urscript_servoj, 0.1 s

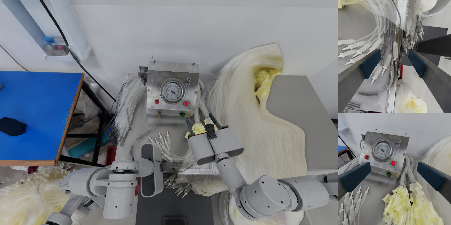R joints -7 84 16 -104 20 89 71, 569 -82 196, 90 22 -38, 25 -97 1, 94. L joints -147 -100 151 -101 -55 110 -6, 379 67 69, 4 -25 -97, -99 -11 -1, 57. Torso joints 85. Base. Camera 344 40 715, 44 1 -90, 1 -100 0
servoj([-0.1277, 1.4602, 0.2740, -1.8103, 0.3512, 1.5522, 1.2414]) # right
rq_move(0) # right
servoj([-2.5586, -1.7379, 2.6363, -1.7551, -0.9553, 1.9281, -0.1002]) # left
rq_move(101) # left
set_torso([0.085])
set_base([0.000, 0.000, 0.0000])

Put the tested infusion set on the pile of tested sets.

servoj([-2.5135, -1.7461, 2.6410, -1.7800, -0.9081, 1.9370, -0.1361]) # left
rq_move(179) # left
